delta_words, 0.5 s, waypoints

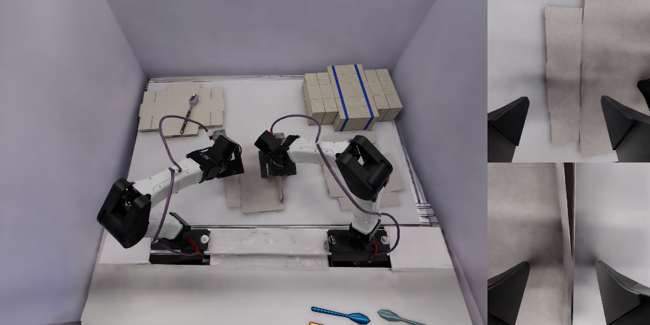R 92 946 442, -3 95 31, 100 0 9, 75. L -91 887 434, 11 84 54, 97 -20 11, 85. Camera 964, -3 88 46, 100 4 0

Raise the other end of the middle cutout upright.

R right 1 down 4 near 1 cw 1 tipright 1 open 1 L right 12 down 38 near 6 tipnear 10 cw 4 tipleft 2 open 1
